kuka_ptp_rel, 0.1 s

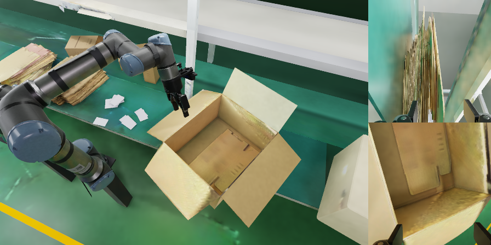R joints -116 -82 -92 -100 62 10, 262 -693 384, -27 -39 -88, -51 -72 47, 87. L joints 8 -153 -60 -153 47 91, 242 823 72, 78 -62 8, -3 9 100, 61. Camera -237 -911 1115, 52 22 -83, 38 -92 0

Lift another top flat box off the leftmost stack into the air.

R: GRIP(87.6)
L: PTP_REL {A1 -0.08, A2 0.05, A3 0.19, A4 -0.05, A5 0.14, A6 -0.03}
L: GRIP(19.1)
